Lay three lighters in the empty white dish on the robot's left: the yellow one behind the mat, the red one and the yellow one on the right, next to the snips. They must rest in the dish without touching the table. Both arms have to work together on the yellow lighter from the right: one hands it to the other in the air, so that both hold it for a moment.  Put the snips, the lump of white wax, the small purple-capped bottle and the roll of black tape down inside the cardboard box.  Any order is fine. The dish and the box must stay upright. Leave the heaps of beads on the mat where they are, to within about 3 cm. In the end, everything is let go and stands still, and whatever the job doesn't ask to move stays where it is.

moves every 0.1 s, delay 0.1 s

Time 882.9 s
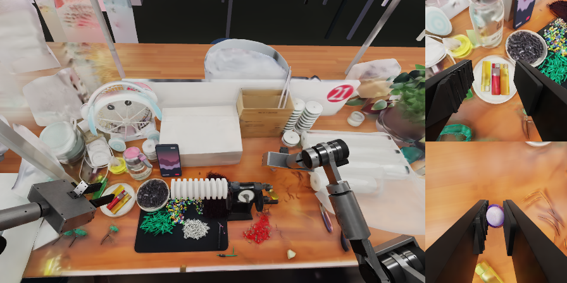C557 R565680343506590542599500485016e593635252 L419666309540576552579499439051e379643209

R500464511504498501490
R500452520507495502490e509489518
R500448522508495502490e509487521
R501448522508496501490
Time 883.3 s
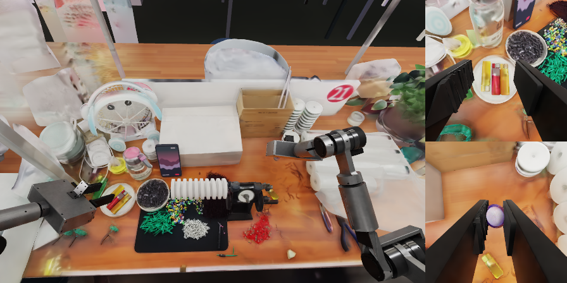C557 R565664348502588548599503490016e594631257 L419666309540576552579499439051e379643209

R500449522507495502490
R499448522507495502490
R496457533508495502490
R492466545509494503490
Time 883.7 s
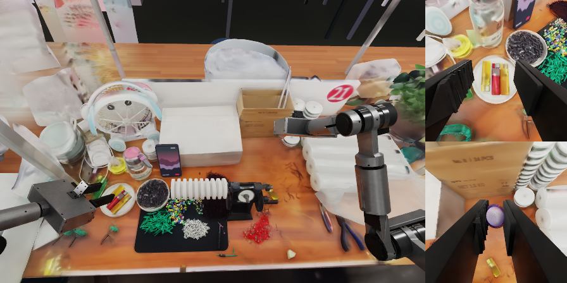C557 R564642359496581558600506498016e595624266 L419666309540576552579499439051e379643209

R491469547508495503490
R491469547508495502490
R491469547508494502490
R491469546508495503490
